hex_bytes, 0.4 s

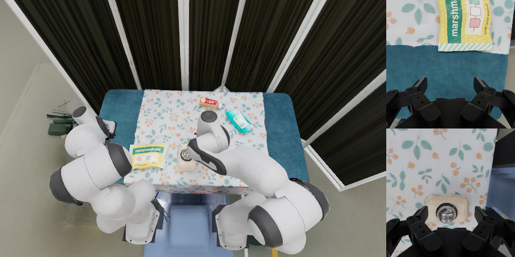R 74 1036 433, -2 100 -1, -1 -1 -100, 85. L -448 1093 490, 13 99 0, 0 0 -100, 85. Camera 1237, 2 88 47, 100 -2 0

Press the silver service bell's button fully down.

7F8804802800800800009800800800800800800000
